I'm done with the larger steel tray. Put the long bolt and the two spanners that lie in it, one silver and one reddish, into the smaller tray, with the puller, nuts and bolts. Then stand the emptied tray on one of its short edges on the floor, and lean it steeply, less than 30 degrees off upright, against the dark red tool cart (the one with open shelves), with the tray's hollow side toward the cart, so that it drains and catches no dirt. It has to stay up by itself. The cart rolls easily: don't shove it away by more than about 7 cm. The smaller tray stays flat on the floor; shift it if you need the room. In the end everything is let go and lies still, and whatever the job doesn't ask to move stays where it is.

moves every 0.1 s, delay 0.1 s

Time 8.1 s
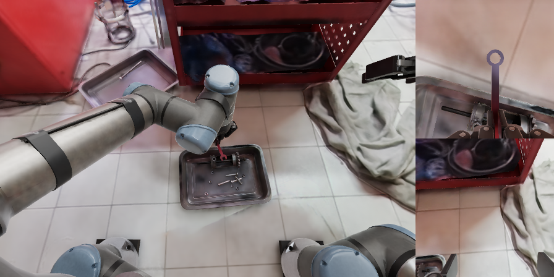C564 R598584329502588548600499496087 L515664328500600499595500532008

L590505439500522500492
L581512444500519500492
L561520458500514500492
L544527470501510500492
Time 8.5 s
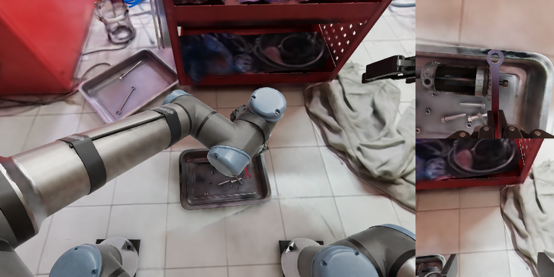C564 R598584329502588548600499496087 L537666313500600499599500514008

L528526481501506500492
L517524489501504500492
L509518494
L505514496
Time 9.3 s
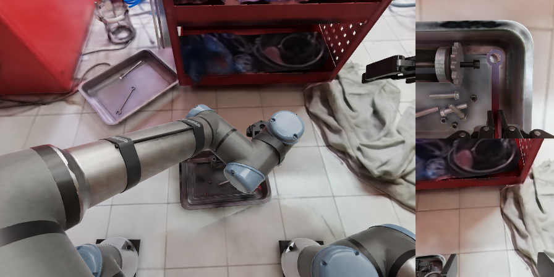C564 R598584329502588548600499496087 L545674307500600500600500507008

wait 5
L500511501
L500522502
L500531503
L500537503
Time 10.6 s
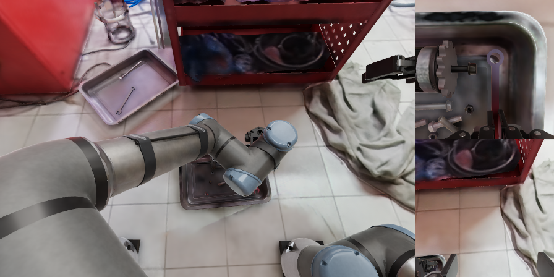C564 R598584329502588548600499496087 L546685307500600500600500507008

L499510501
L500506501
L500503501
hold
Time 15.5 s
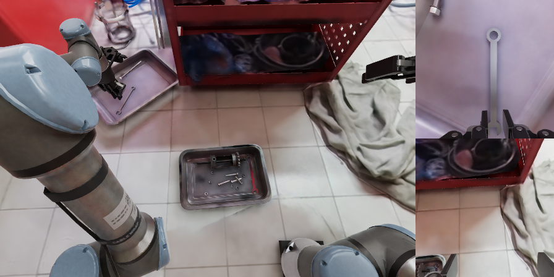C564 R598584329502588548600499496087 L409677390500600500595500469020

hold
L503510507
L505518515
L507527518
L507533520
L505531515
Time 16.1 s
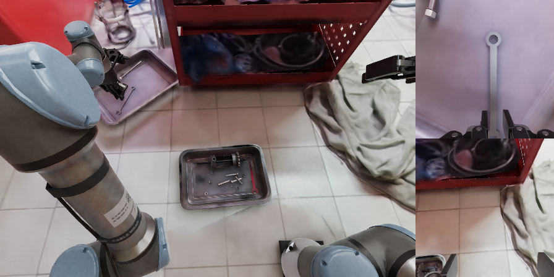C564 R598584329502588548600499496087 L410681392500600500595500469020

L503528511
L502521507
L501515504
L501509503
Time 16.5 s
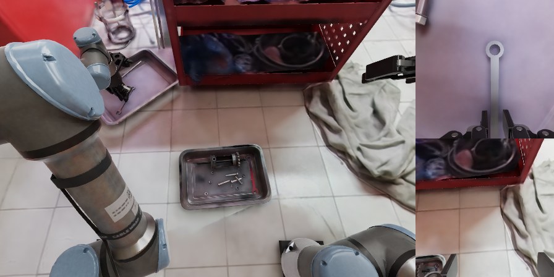C564 R598584329502588548600499496087 L411688395500600500595500469020

L500505502
L500502501
hold
hold
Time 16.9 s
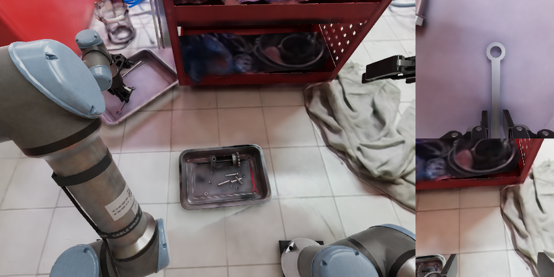C564 R598584329502588548600499496087 L411689395500600500595500469020

hold
L500500500500501500480
L500500500500501500480
L500499500500501500480
hold
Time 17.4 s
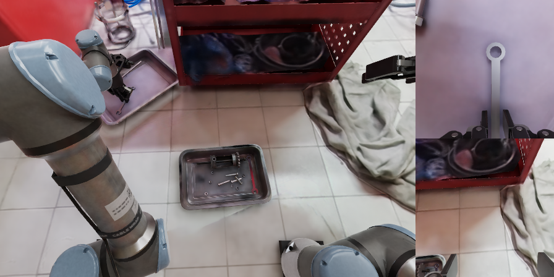C564 R598584329502588548600499496087 L411690395500600500595500468016

L500487500500500500490
L500476500500500500492
L502450499500500500492
L504427498500501500492
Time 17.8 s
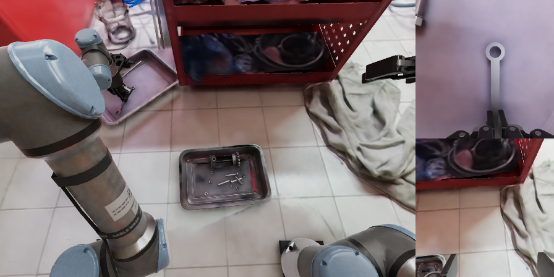C564 R598584329502588548600499496087 L411688395500600499595499468009

L522424481500506500492
L538426465500511500492
L557446447500517500492
L570465434500521500492
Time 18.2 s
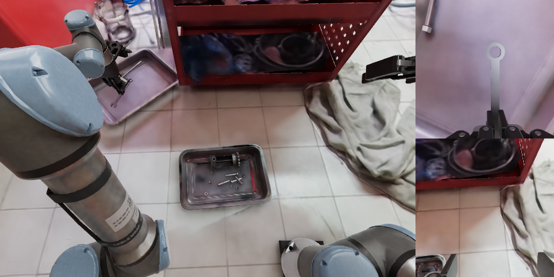C564 R598584329502588548600499496087 L415671392500600499593499464009

L578480426500523500492
L583490422501524500492
L585495420501525500492
L586497419501525500492
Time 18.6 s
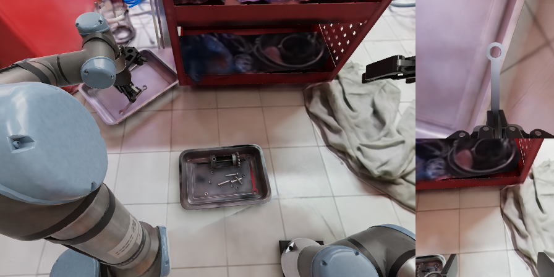C564 R598584329502588548600499496087 L433665375500600499585499447009

L586498418500526500492
L586499418500526500492
L586499418500526500491
L586499418500526500492
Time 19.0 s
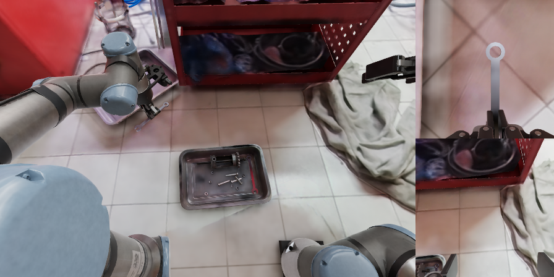C564 R598584329502588548600499496087 L454664355500600499572499430009

L586499418501525500491
L585499418501525500491
L585499418501525500491
L585499418500526500491
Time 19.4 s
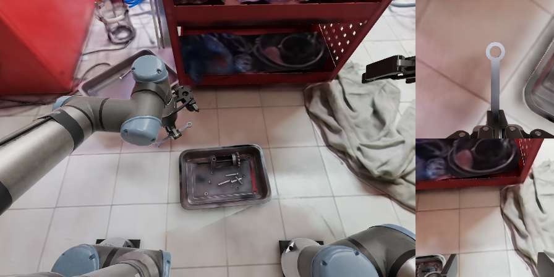C564 R598584329502588548600499496087 L475664335500600499555500416009

L585499418500526500491
L585499418500526500491
L585499417500526500491
L586499417500525500491
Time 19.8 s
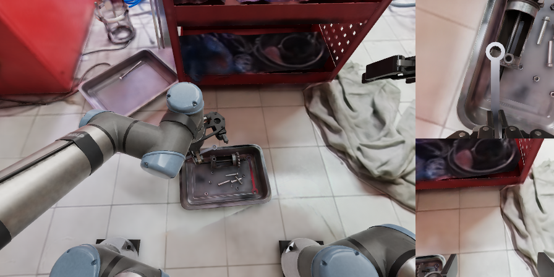C564 R598584329502588548600499496087 L495664316500600500535500406009

L582512421500524500491
L578524424500523500491
L558543444500517500491
L540559461500512500491
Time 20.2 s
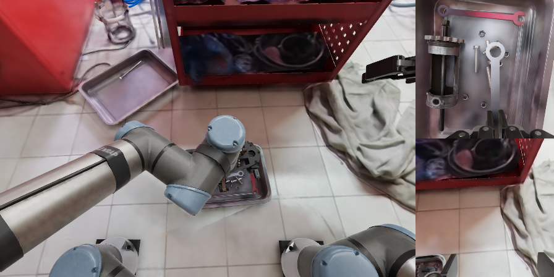C564 R598584329502588548600499496087 L515666296500600500515500401009

L522561476500507500491
L511557487500503500491
L505545493
L502534496
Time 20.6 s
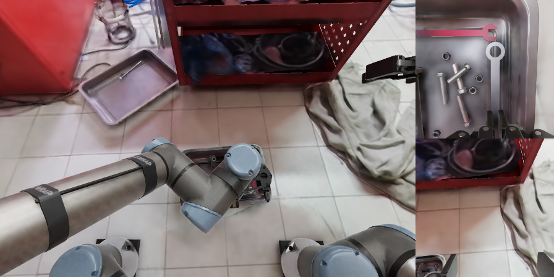C564 R598584329502588548600499496087 L522680289500600500507500400009

L500523498
L500516499
L500510499
L500506500
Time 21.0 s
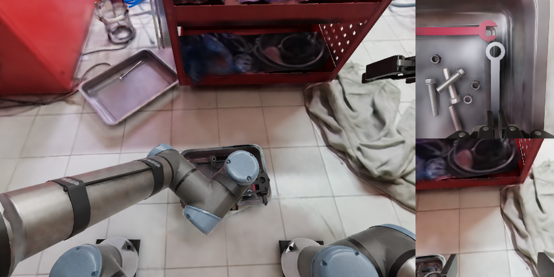C564 R598584329502588548600499496087 L522686288500600500507500400009

L500503500
L499502500
hold
hold
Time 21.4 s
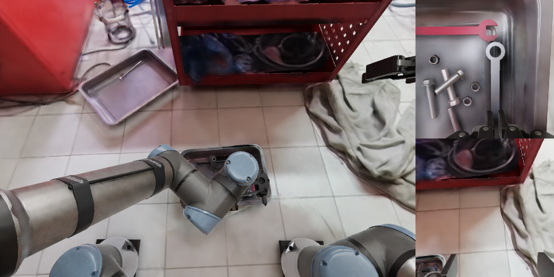C564 R598584329502588548600499496087 L522688288500600500507500400009

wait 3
L500500500500500500514
L500500500500500500511
L501488500500500500511
L501477500500500500511
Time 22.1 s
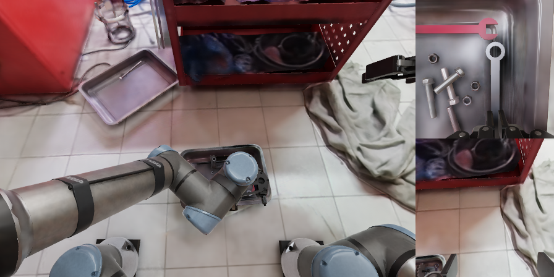C564 R598584329502588548600499496087 L522688288500600500507500400011

L499453502500500500508
L497431505
L481429522500497499500
L465432538500494499500
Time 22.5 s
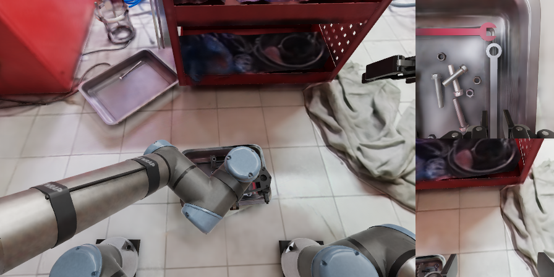C564 R598584329502588548600499496087 L522679289499600499508499400020

L448451556500490499500
L437468569500488500500
L429482577500486500500
L425491581501486500500
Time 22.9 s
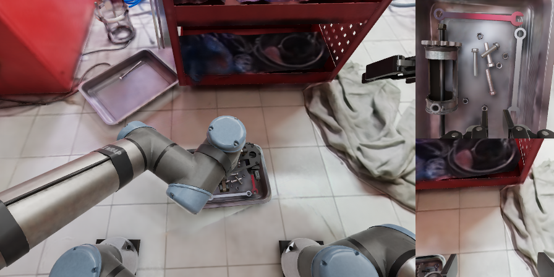C564 R598584329502588548600499496087 L511666301500600499515499401020

L423495583501486500500
L422497584501486500500
L422499584500485500500
L421499584500485500500
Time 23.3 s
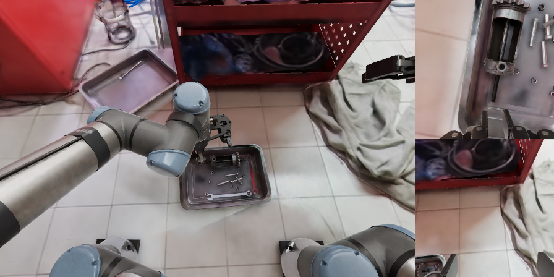C564 R598584329502588548600499496087 L494664321500600500527500404020

L421499584500485500500
L421500585500485500500
L421500585500485500500
L421500585500485500500
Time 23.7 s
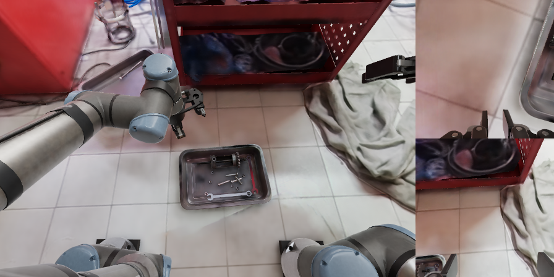C564 R598584329502588548600499496087 L475664342500600500539500408020

L422500586500486500500
L423500586500486500500
L424500587500486500500
L425500588500485500500
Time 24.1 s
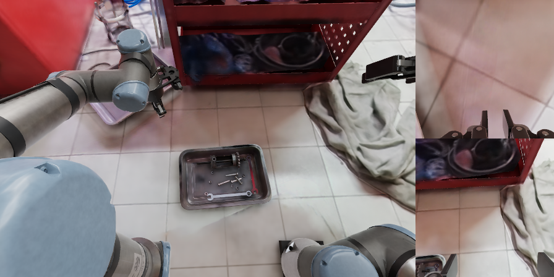C564 R598584329502588548600499496087 L457664363500600500550500413020

L427500590500485500500
L428500591500485500500
L430501592500485500500
L432501593500485500500
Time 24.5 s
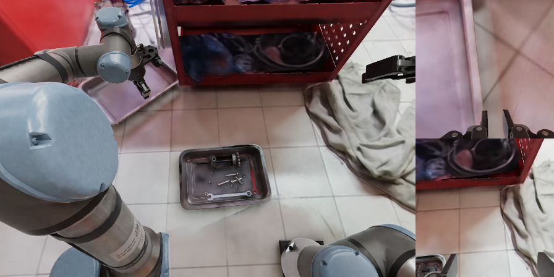C564 R598584329502588548600499496087 L440664385500600500560500420020

L434501594500485500500
L435501595500485500500
L436501595500485500500
L437502595500486500500
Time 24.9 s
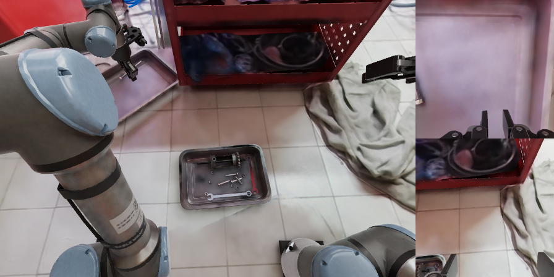C564 R598584329502588548600499496087 L424664408500600500570500428020

L445512584500487500500
L452523573500489500500
L466531552500492500500
L477535535500495500500
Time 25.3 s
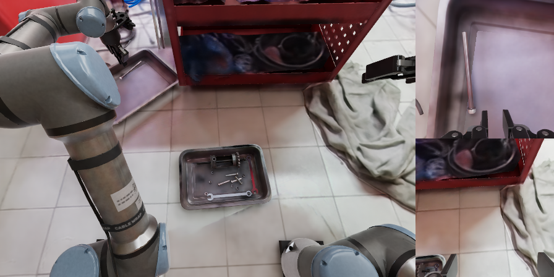C564 R598584329502588548600499496087 L411667429500600500577500437020

L487531520
L493526511
L497519506
L499514503
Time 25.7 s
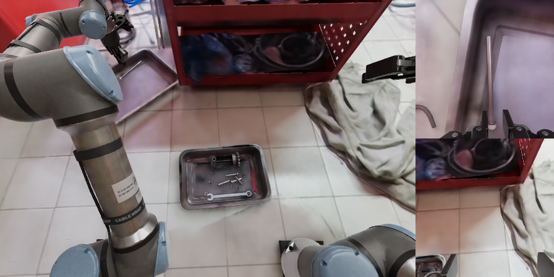C564 R598584329502588548600499496087 L407674436500600500579500439020

L500509501
L500506501
L500504500
L500502500
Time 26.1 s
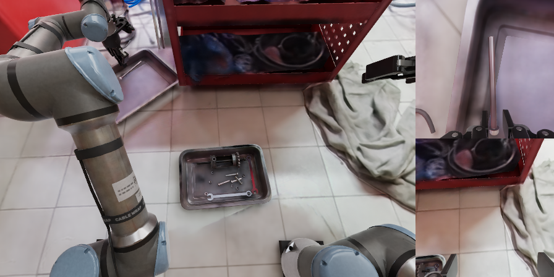C564 R598584329502588548600499496087 L407677436500600500579500439020

hold
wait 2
L504509504500499500500
L507517509
L509525511500498500500
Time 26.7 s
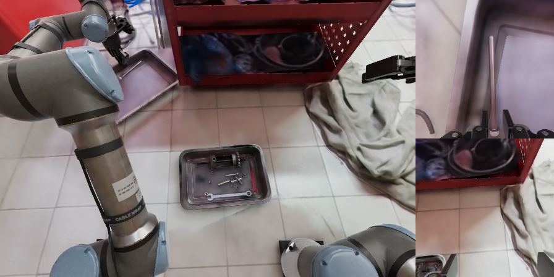C564 R598584329502588548600499496087 L407678436500600500580500440020

L510530513
L508527510
L505522507
L503517504
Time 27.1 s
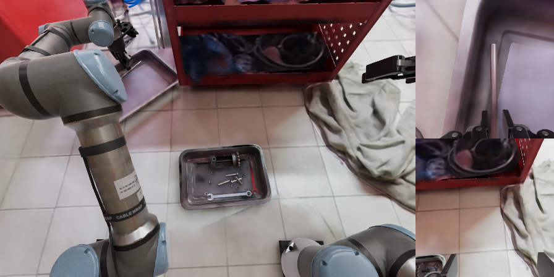C564 R598584329502588548600499496087 L408684439500600499580499441020

L502513503
L502510502
L502508501
L502506500
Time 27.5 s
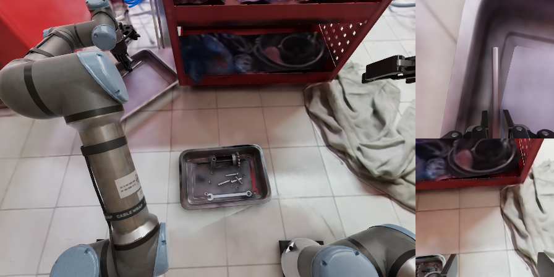C564 R598584329502588548600499496087 L409688440500600500581500441020

L501504500
L501502500
hold
hold
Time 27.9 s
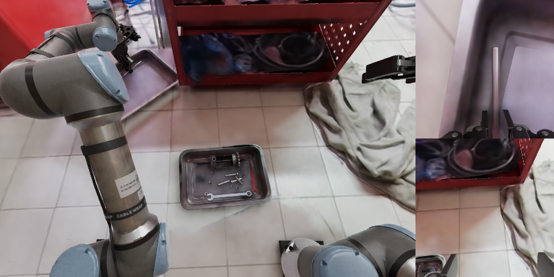C564 R598584329502588548600499496087 L409689440500600500581500441020

hold
L501500500500499500480
L501500500500499500480
L501500500500499500480
hold
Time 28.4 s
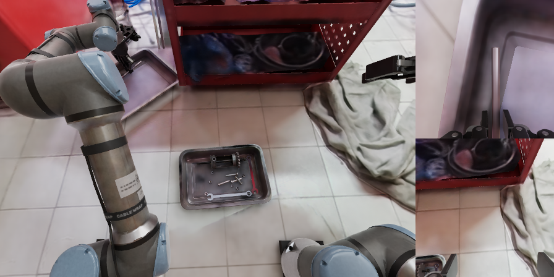C564 R598584329502588548600499496087 L409689440500600500581500441015

L500487500500500500490
L500475500500500500492
L502450497500501500492
L503425496501501500492
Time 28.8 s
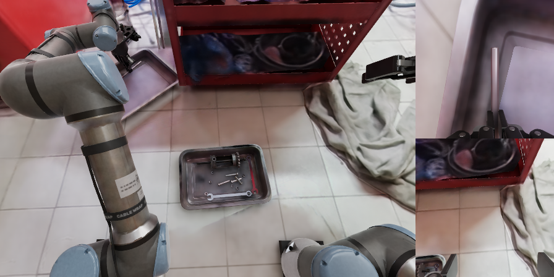C564 R598584329502588548600499496087 L409688439500600499581499442009

L517421476501505500492
L531426456501509500492
L545446434501513500492
L555465418500516500492
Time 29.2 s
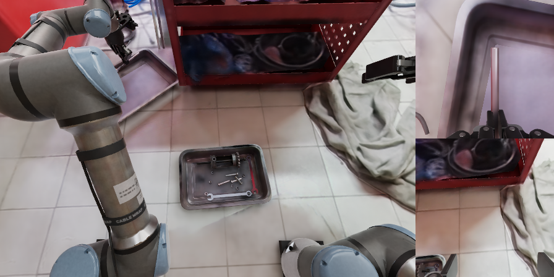C564 R598584329502588548600499496087 L413671435500600499579499439009

L561479409500518500492
L565488404500519500492
L566493401501520500492
L567496401501520500492
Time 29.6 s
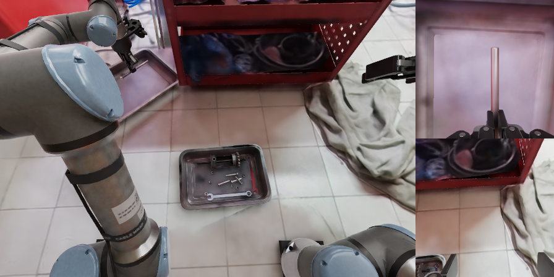C564 R598584329502588548600499496087 L427665414501600499570499428009

L567497400501520500492
L567498400501520500492
L567498400500519500492
L567498400500519500492
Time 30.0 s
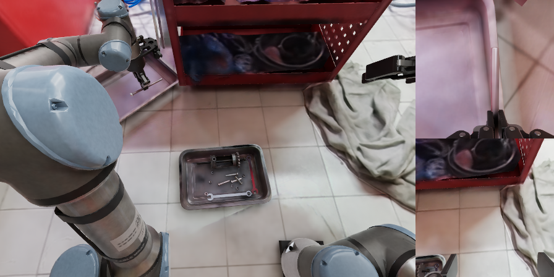C564 R598584329502588548600499496087 L443665389500600499557499418009

L566498400500519500492
L566498400501520500492
L566498400501520500492
L566498401501520500492
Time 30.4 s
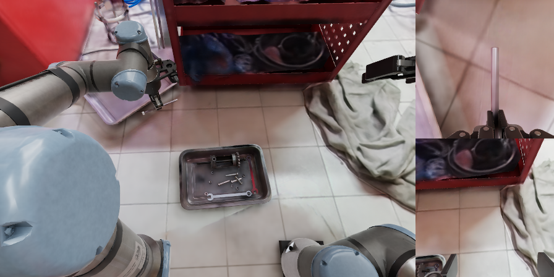C564 R598584329502588548600499496087 L459665365500600499543499410009

L566498401501520500492
L566498401501520500492
L566498401500520500492
L566499401500519500492
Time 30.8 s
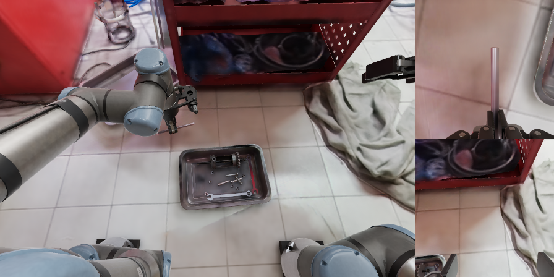C564 R598584329502588548600499496087 L475664341500600499527499404009

L566499400500519500492
L566499400500519500492
L564509403500519500492
L562518406501518500492
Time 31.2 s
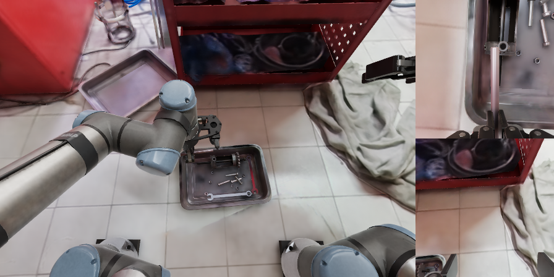C564 R598584329502588548600499496087 L491664317500600499512499401009

L546538428501514500492
L532555450501510500492
L518558470500506500492
L509557484500503500492
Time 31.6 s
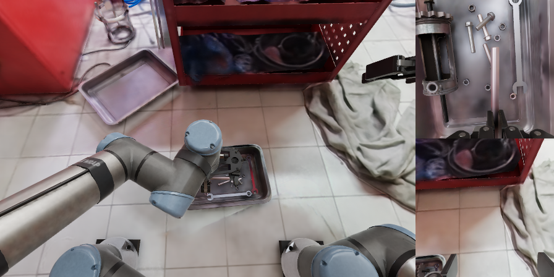C564 R598584329502588548600499496087 L503672298500600500499500400009

L504545492
L502534496
L501524498
L500516499
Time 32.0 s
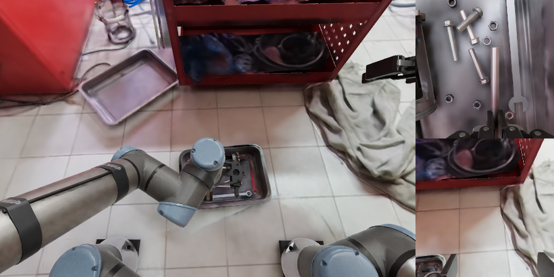C564 R598584329502588548600499496087 L504684295500600500497500400009

L500510500
L500505500
L500503501
hold
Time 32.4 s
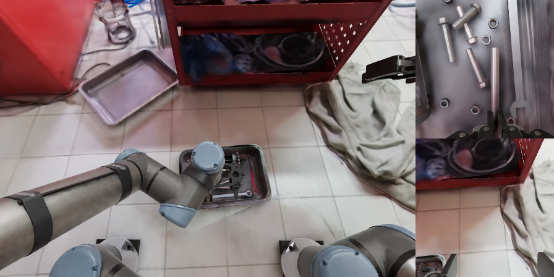C564 R598584329502588548600499496087 L504687295500600500497500400009

hold
hold
hold
hold
L500499500500500500514
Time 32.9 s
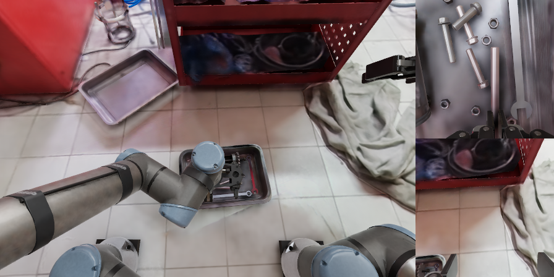C564 R598584329502588548600499496087 L504687295500600500497500400009

L500499500500500500512
L500487500500500500512
L500475500500500500512
L497449503501501500508
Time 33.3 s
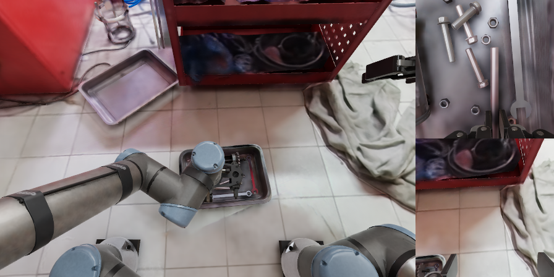C564 R598584329502588548600499496087 L504687295500600499497499400017

L493428505
L471429520503505499500
L450437534504508498500
L429456547506511497500
